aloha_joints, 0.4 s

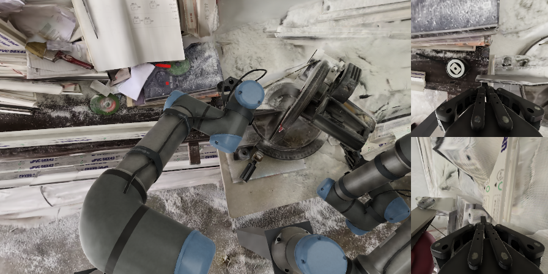R joints -141 -150 -140 67 133 47, 319 -629 -35, 86 1 -50, -49 -18 -85, 0. L joints -128 -126 -90 -51 99 -38, 481 -179 39, 13 9 -99, 0 -100 -9, 1. Camera 168 5 1023, 26 -10 -96, -20 -98 5
[-2.228, -2.197, -1.573, -0.889, 1.724, -0.657, 0.01, -2.465, -2.617, -2.435, 1.161, 2.318, 0.818, 0.00]

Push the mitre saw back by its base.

[-2.230, -2.195, -1.580, -0.874, 1.728, -0.648, 0.01, -2.419, -2.526, -2.488, 1.050, 2.211, 0.813, 0.00]
